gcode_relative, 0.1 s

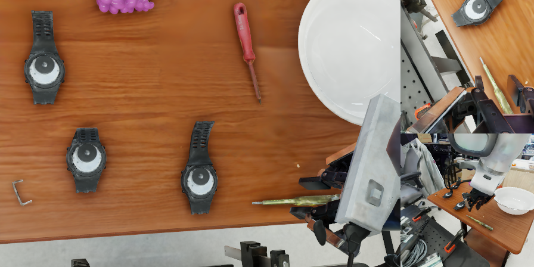R 442 -116 72, 0 36 -93, 89 -42 -17, 36. Camera 445 198 719, 11 -27 -96, -3 -96 27

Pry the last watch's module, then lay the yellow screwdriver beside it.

G91 G1 X-0.5 Y-6.4 Z-0.9 A1.1 B-1.5 C2.8 S36.0
